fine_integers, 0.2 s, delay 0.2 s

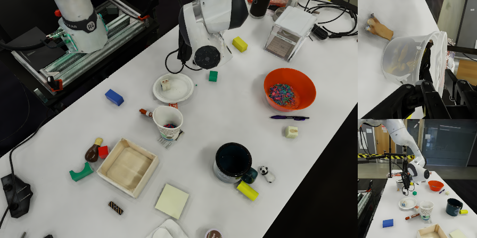R 366 318 99, -48 72 -50, -30 40 87, 24. Camera 783 -306 764, -32 34 -88, 73 68 -1
36592,31761,9921,7581,-23835,-13898,2388

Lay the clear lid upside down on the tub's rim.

35940,29800,11400,7685,-24744,-12314,2365
